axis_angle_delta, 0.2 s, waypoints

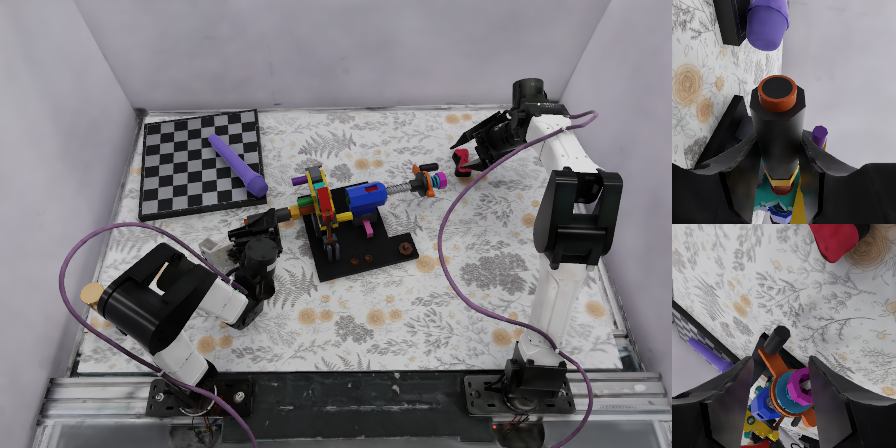R 505 -250 121, 44 36 -82, -67 -48 -57, 45. L 355 183 96, 95 19 -25, 24 6 97, 30. Camera -181 24 963, 51 2 -86, 0 -100 -2

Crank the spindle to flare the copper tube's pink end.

right position: 1.0 0.8 -2.8; rotation: 0.82 0.34 -0.46 16.6; gripper: 4.6
left position: 0.0 0.0 0.0; rotation: -0.67 0.12 0.74 0.1; gripper: 1.6
